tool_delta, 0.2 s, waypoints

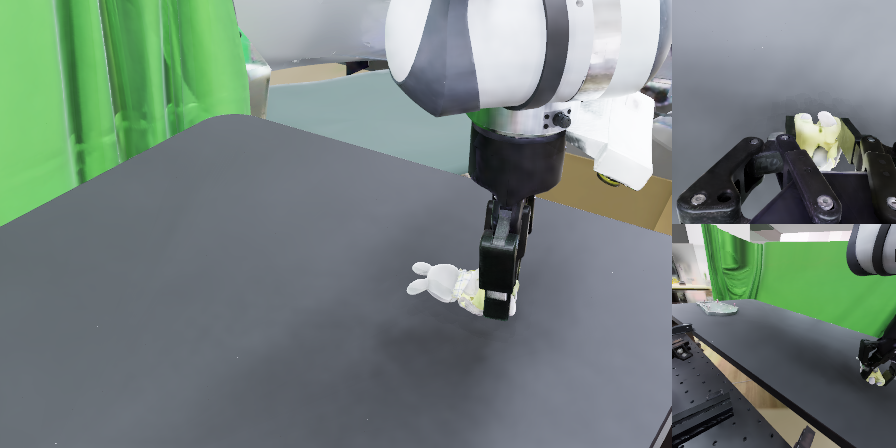R 144 467 676, 0 100 0, -31 0 -95, 38. Camera 516, 0 51 86, 100 0 0

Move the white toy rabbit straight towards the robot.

R526518513500500500462
